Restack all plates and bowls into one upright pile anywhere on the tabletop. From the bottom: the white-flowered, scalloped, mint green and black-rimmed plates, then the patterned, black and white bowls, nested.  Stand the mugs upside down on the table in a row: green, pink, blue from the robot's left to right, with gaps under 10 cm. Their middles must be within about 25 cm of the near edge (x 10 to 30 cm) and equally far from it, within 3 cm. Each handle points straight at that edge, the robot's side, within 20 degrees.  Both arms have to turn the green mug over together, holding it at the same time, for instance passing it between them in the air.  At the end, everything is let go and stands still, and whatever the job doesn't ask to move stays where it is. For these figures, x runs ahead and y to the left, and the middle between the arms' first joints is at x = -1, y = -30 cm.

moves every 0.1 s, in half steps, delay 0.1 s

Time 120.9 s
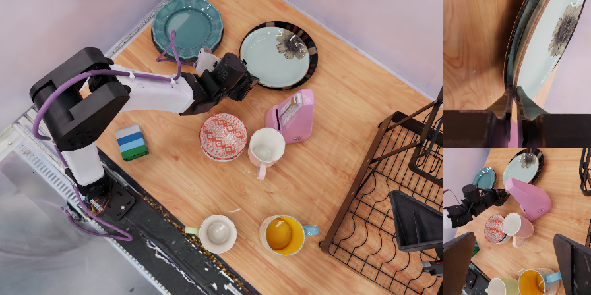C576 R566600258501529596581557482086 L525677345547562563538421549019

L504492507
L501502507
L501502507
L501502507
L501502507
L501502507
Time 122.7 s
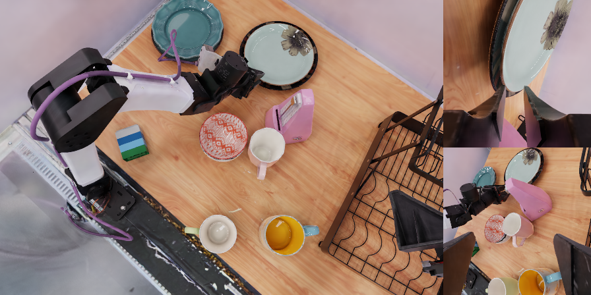C576 R566600258501529596581557482086 L526676346547560564535420549020

hold
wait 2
L504510502
L509518505
L513526510
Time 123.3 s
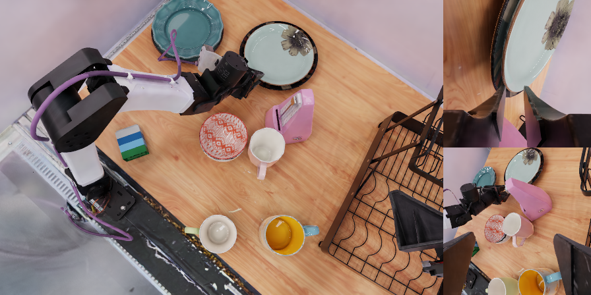C576 R566600258501529596581557482086 L526678346547561564537421549020

L517524514
L524510519
L525510524503500495500
L522496520504500492500
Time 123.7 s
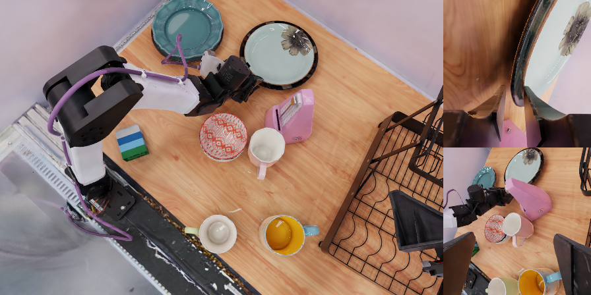C576 R566600258501529596581557482086 L527684346546563563539423550020

L516490516503500495500
L509486514503500495500
L507486512503498495500
L507486512502498493500
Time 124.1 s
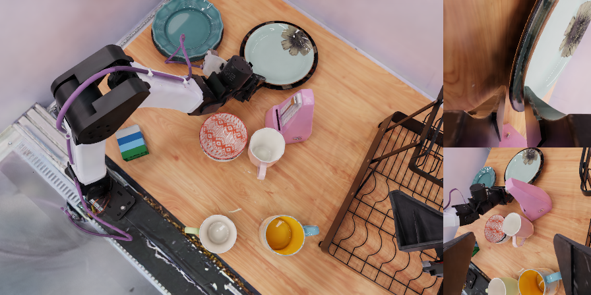C576 R566600258501529596581557482086 L528685347546563563539422549020

L507486512502498493500
L506486510502498493480
L505488509502498496480
L504490507502498496486
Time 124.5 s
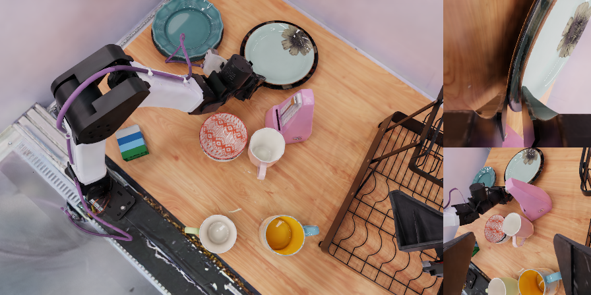C576 R566600258501529596581557482086 L529684348547562563538422549014

L504492505502500496487
L504492505502500496487
L504472505505500493490
L504452505511500491490
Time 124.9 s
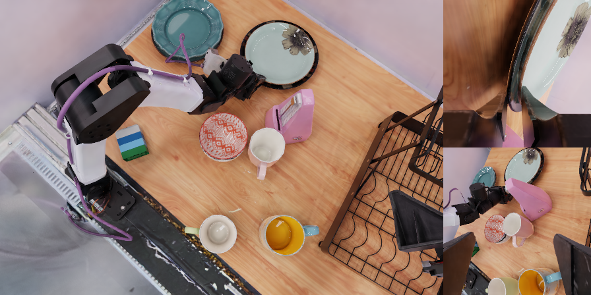C576 R566600258501529596581557482086 L529684348547562563538422549014

L503430503514500488490
L503410503518500485490
L503412503518500485490
L503420503517500486490
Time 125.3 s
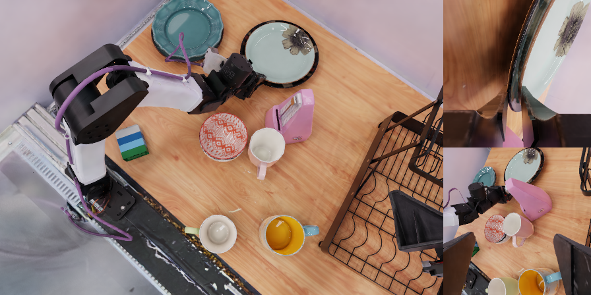C576 R566600258501529596581557482086 L529680349548560564536420547012

L500440500512500490489
L499456496509500492491
L499460496509500492492
L499460496509500492492
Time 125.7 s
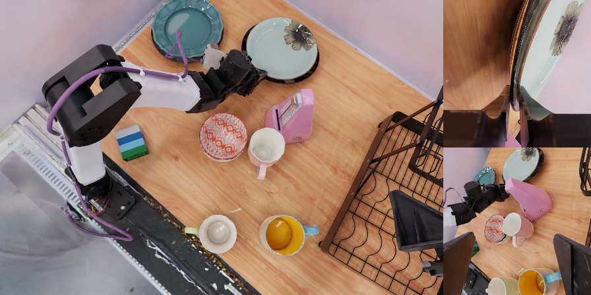C576 R566600258501529596581557482086 L529678349549558566535418546009

L499462496509500492492
L502464499508500494492
L507466505506498492492
L509468508506498492492
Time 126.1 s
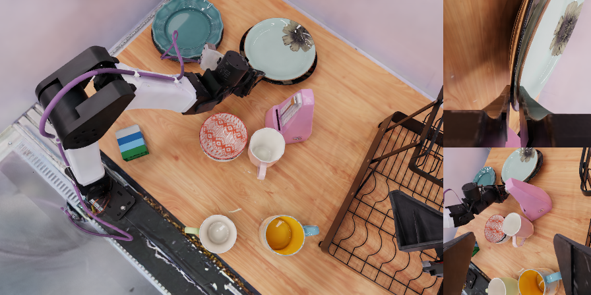C576 R566600258501529596581557482086 L527677348549558566536418545009

L511470509506498492492
L511472509506498492492
L509476508505498491492
L511478507504498492492
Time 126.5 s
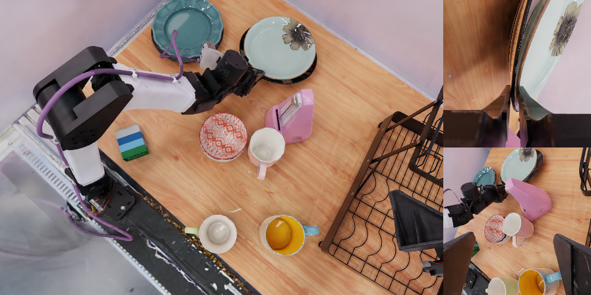C576 R566600258501529596581557482086 L527676348548557567536418544008

L511480507504498492493
L511482507504498492493
L509484505502500493493
L509484505502500493493
L509486505502500493493
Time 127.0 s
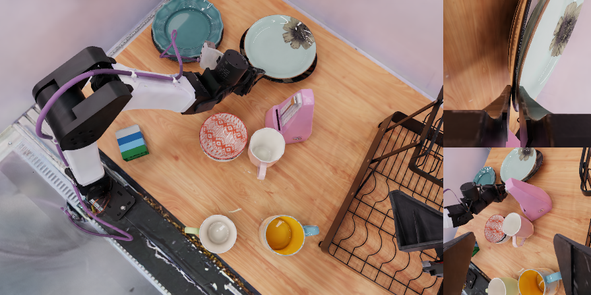C576 R566600258501529596581557482086 L527675349549556567535417544008

L508488504
L507490502
L506494501
L504496499
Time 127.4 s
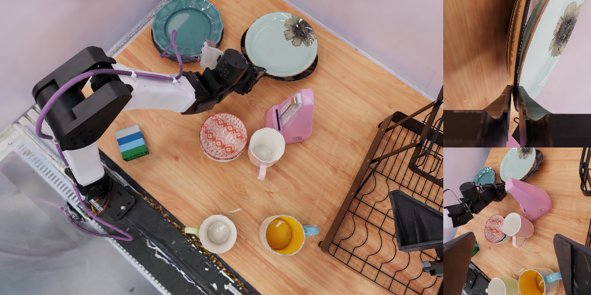C576 R566600258501529596581557482086 L528673349549554568533416543007

L504498499
L504498499
L505510503
L509520508
L512532511
L516542516
L518552516
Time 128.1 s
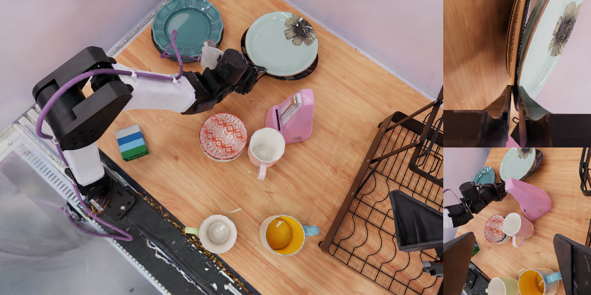C576 R566600258501529596581557482086 L529673350550553569532415542007

L514558514
L511560509497502505494
L502558506495502507494
L501560504495502509494
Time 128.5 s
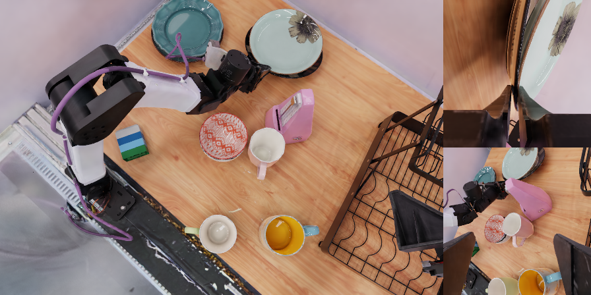C576 R566600258501529596581557482086 L532675352552550570529413541007

L497564503493502511494
L497570505493502511494
L497574505493502511494
L494572502492502512494
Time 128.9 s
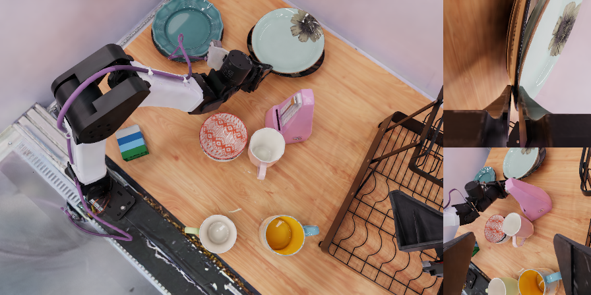C576 R566600258501529596581557482086 L533675352553548570528412540007

L490570501490502513494
L486568499492502515494
L485568497492502515494
L485568497492502515494
L485568497490502516494
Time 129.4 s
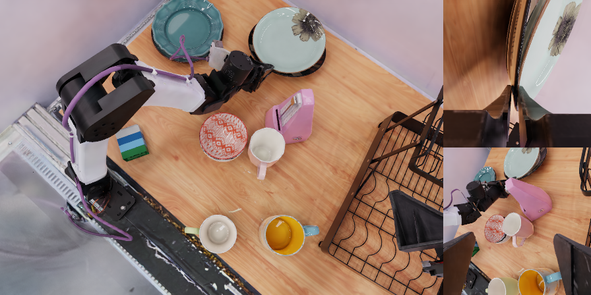C576 R566600258501529596581557482086 L534676353553547570527412539007

L485564497490502516494
L483558496490502516519
L481548493492502515519
L484536493492500512516
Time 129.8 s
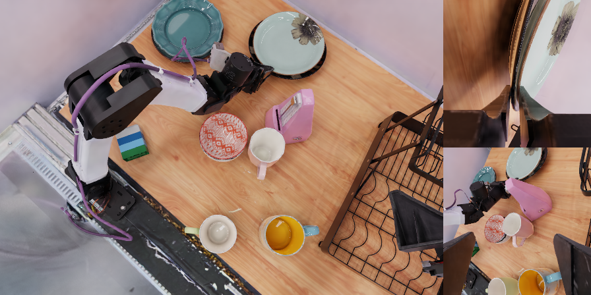C576 R566600258501529596581557482086 L534681353552550569529413541025

L488522492495500509500
L489518491496500508500
L489516491495500507500
L491516492495500507500
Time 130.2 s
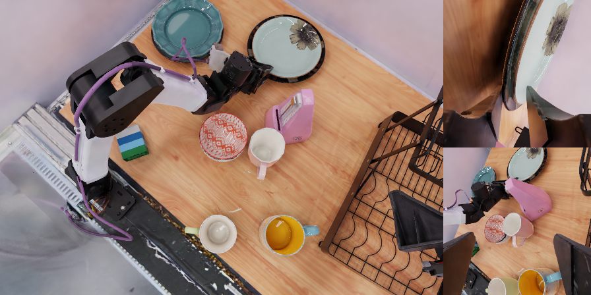C576 R566600258501529596581557482086 L533682354552551569530414541026

L491516492495500507500
L491514492495500507500
L491514492497500505500
L491512492497500505500
L494510492
L495508494
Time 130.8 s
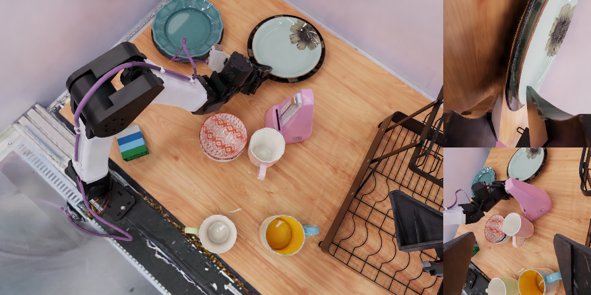C576 R566600258501529596581557482086 L533683353551552568531415542026

L496506495
L496502495
L497502497
L497502497
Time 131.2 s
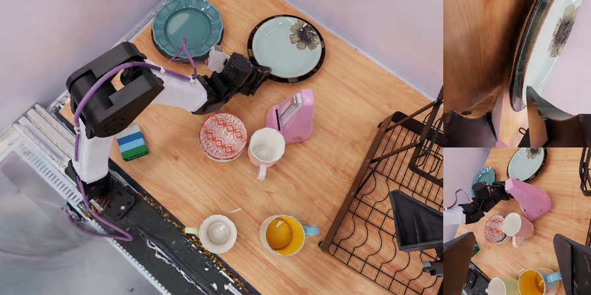C576 R566600258501529596581557482086 L532684353551553568532415543026

hold
hold
hold
hold
hold
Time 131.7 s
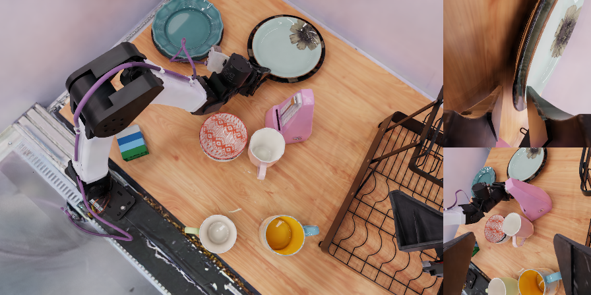C576 R566600258501529596581557482086 L532684353550554568532416543026

hold
L491488489
L482480476
L476460465498500501494
L478444461497500503494
L493442467492500506500
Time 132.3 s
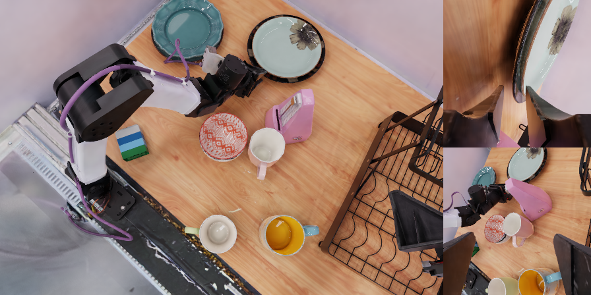C576 R567600258501529596581557482086 L528678350550553568531415543021

L502454475488502510500
L508492491487500513500
L515514503489500512500
L515524506492502509500
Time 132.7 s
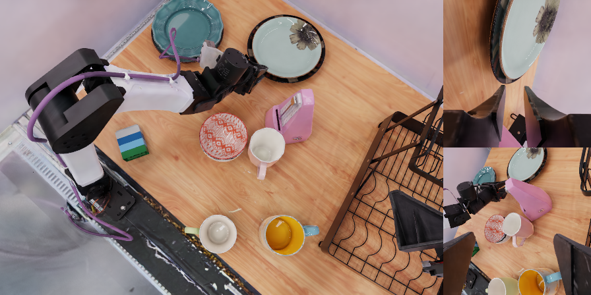C576 R567600258501529596581557482086 L528671348549555567532417545021

L516530507494502508500
L517536512495502507500
L519538513495502507500
L519536513497502505500
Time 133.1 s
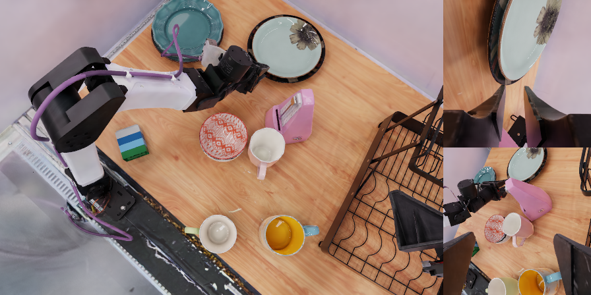C576 R567600258501529596581557482086 L529672348548557566534418547021

L520526509
L518520509
L516516507
L516516507
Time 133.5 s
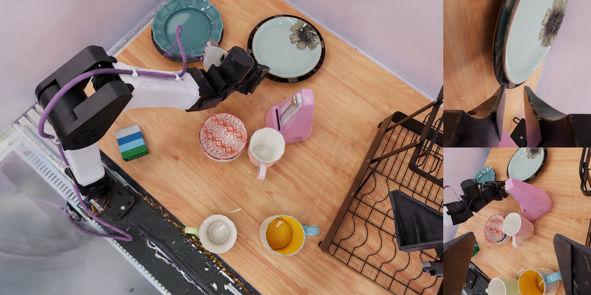C576 R567600258501529596581557482086 L530674349548558566534419547021

L515516506
L515516506
L512516505
L507512502
L504504499
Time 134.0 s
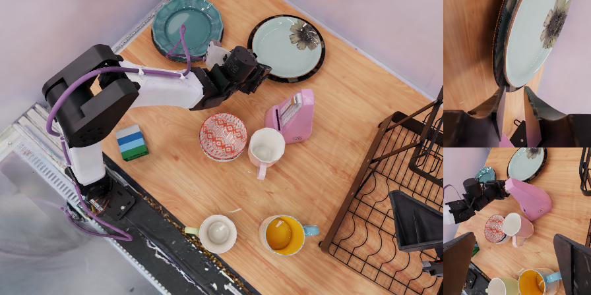C576 R567600258501529596581557482086 L531676350547559565535419547021

hold
hold
hold
hold
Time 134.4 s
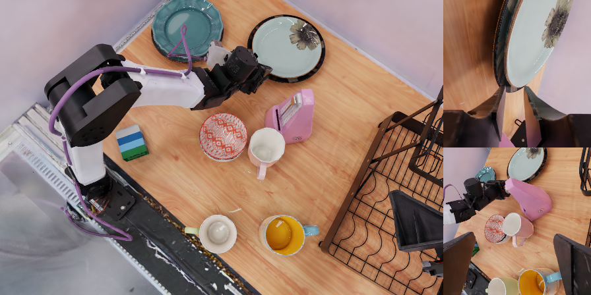C576 R567600258501529596581557482086 L532676349548559565535419547021

hold
L500504503
L502510506498500501500
L504512507
L503516510
L501520510497500503500
L499518511
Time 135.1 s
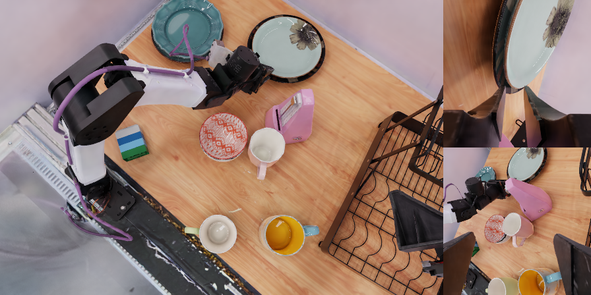C576 R567600258501529596581557482086 L533677350548560564536420547021

L499512511
L496508508
L497504505
L497504505
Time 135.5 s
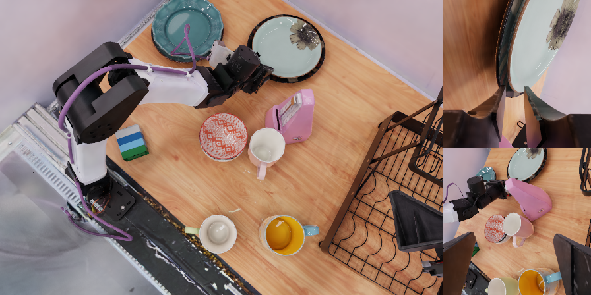C576 R567600258501529596581557482086 L533678351548560564537420548021

L495504504
L495504504
L495504504
L495504504
L497504503
L498504501
hold
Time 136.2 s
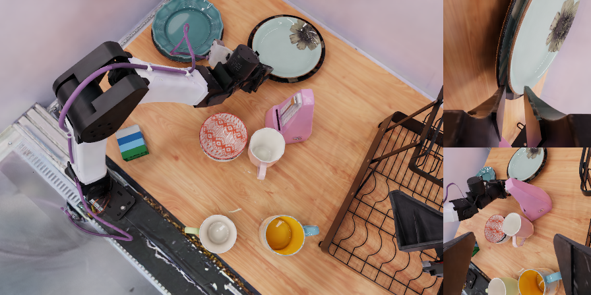C576 R567600258501529596581557482086 L533679351548560564537420548021

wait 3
L505506503
L508516506497500500500
L513518515
L516518523
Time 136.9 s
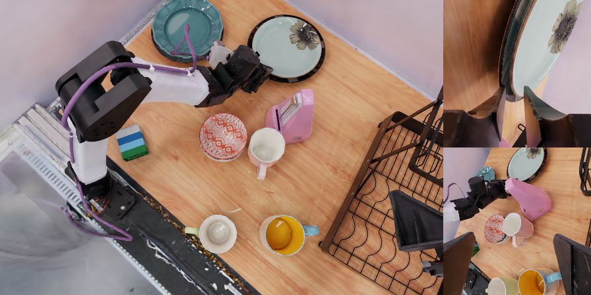C576 R567600258501529596581557482086 L533680352547561564537420548020

L511514517
L505510506
L502506499
L500506497
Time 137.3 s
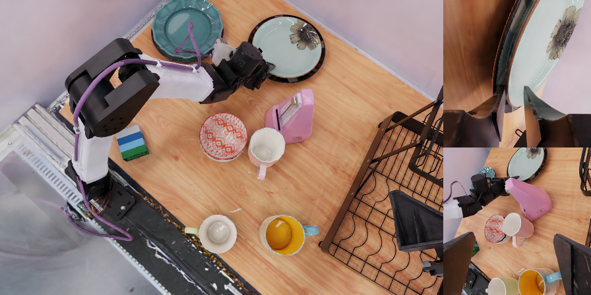C576 R567600258501529596581557482086 L535681355547560564536420549020

L500506497
L500506497
L500506497500500503480
L500506497500500503480
L502500499500500500488
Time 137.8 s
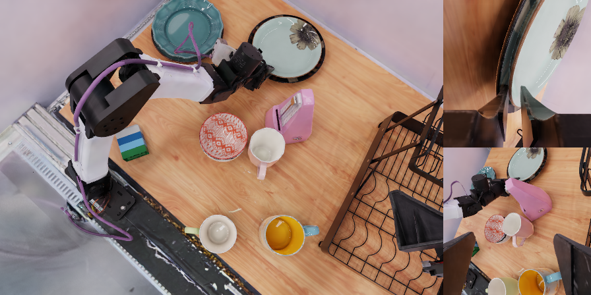C576 R567600258501529596581557482086 L535683354547562563537421549008

L504492502
L503492500
L503492503
L498474494498498501498
L493456488494498502498
L484454477497498503498
L473454471
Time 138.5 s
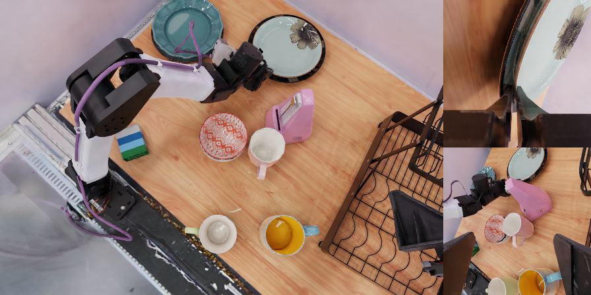C576 R567600258501529596581557482086 L534682354546564562539423551003

L470458468500498497498
L478462471503498495498
L483464473505498493498
L486466477506498492498
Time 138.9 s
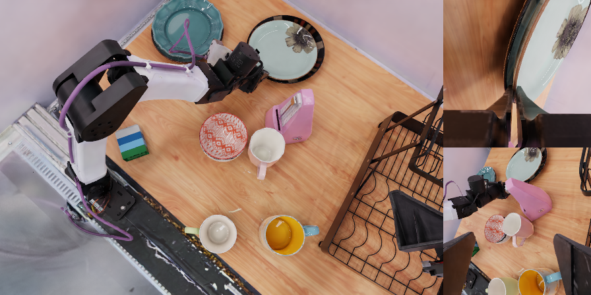C576 R567600258501529596581557482086 L531681351545565561541424551003

L485466476508498491498
L487466475508498491498
L487464475508498491498
L488464476507498489498
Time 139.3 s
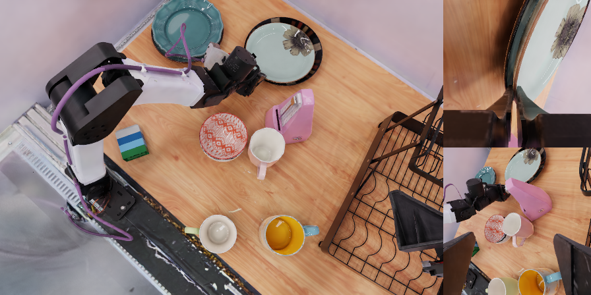C576 R567600258501529596581557482086 L529680348545565562540424551003

L491464479507498489498
L494466484505498491498
L498466488505498491498
L499468490505498491498
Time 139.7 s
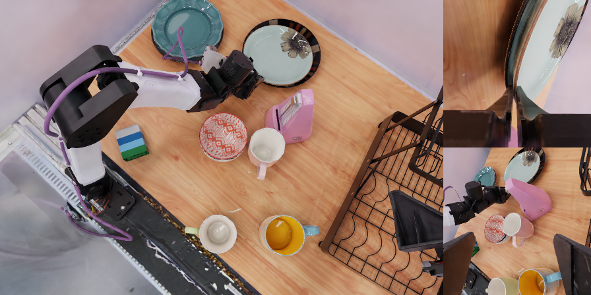C576 R567600258501529596581557482086 L527680347545564562540423550003

L499468490506498492498
L499468490506498492498
L502468493506498492498
L506472498504500492498
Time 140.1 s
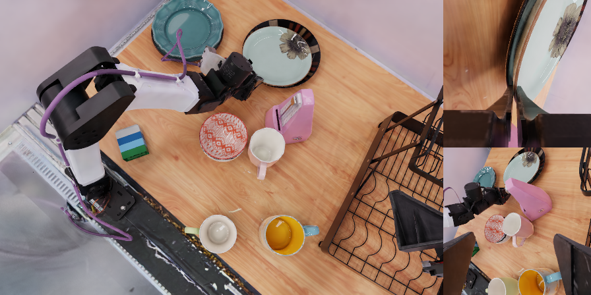C576 R567600258501529596581557482086 L527679345545564563539423550003

L508474504505500493498
L508476506505500493498
L509478508505500493498
L509478508505500493498
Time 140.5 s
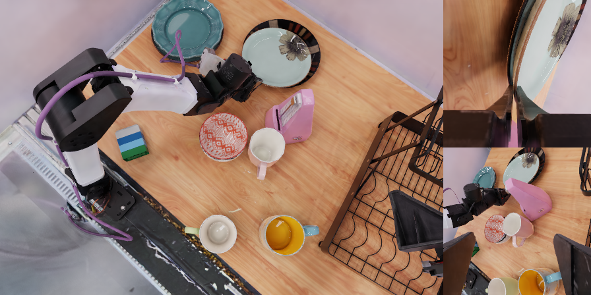C576 R567600258501529596581557482086 L526679344545564563539423550003

L509478508505500493498
L509478508505500493498
L509480508505500493498
L509482508505500493498
L509486508503500495498
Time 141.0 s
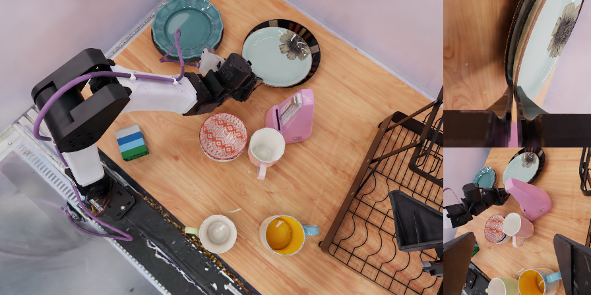C576 R567600258501529596581557482086 L526678344545563563539422550003

L508488506503500495498
L508488506
L507490505
L504492505
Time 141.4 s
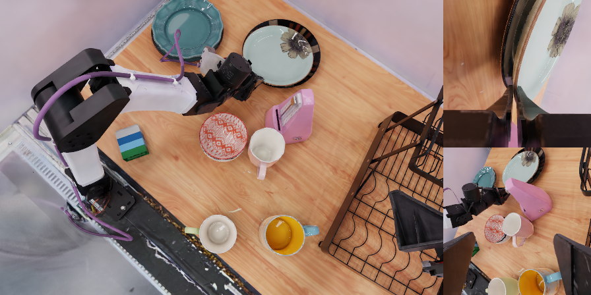C576 R567600258501529596581557482086 L527677345546562564537421549003

L503496503
L503496503
hold
hold
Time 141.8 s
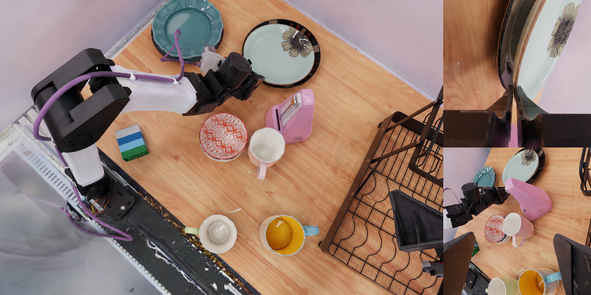C576 R567600258501529596581557482086 L527677345547561564537421549003

hold
L487492506498510501498
L474488509498518501498
L464484507497530503498
L450486508495532504498
L443502501491536508498
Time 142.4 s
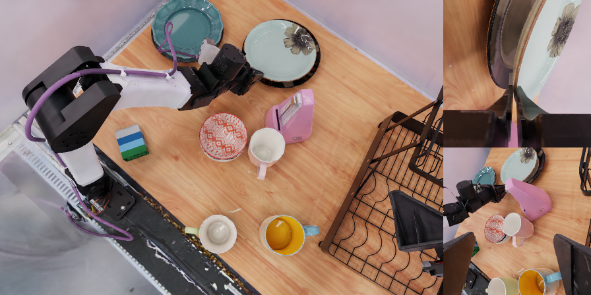C576 R567600258501529596581557482086 L525671349553559561539419544003

L447522487487538513498
L461536475483534514498
L466546466482534515498
L471546462482532515498
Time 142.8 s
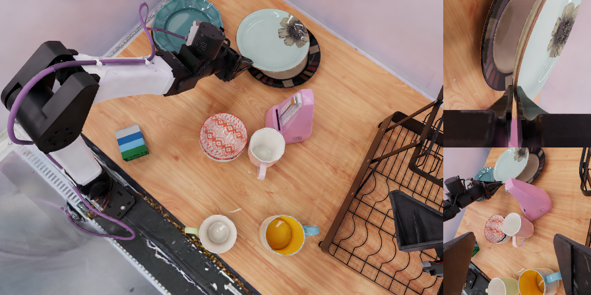C576 R567600258501529596581557482086 L519669352557560556545420540003

L472540466482530513498
L474534472483526511498
L479532475482520510498
L487532475484518508498
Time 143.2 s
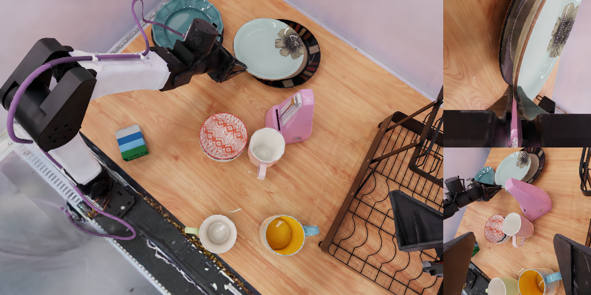C576 R567600258501529596581557482086 L515672351559565548553424538003

L492534475484516508498
L498528478487514506498
L500524482485510504498
L500522484487508503498
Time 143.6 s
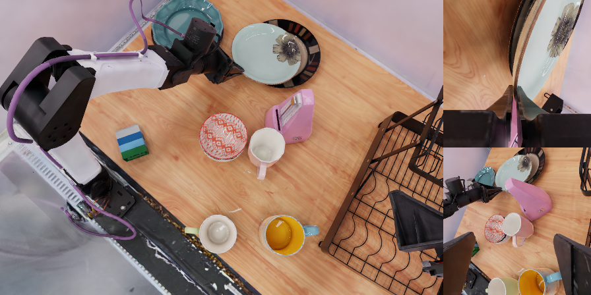C576 R567600258501529596581557482086 L514674350558567546557426536003

L500522484486508502498
L500524484486508502498
L499524483486508502498
L500524484486506502498
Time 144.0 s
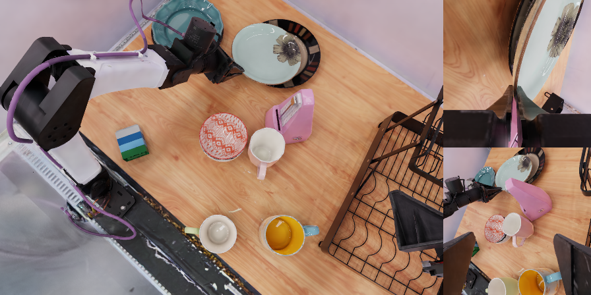C576 R567600258501529596581557482086 L514673350559567545557426536003

L500524487488506502518
L499522490490504503518
L495518491493502504515
L488530492494498508500
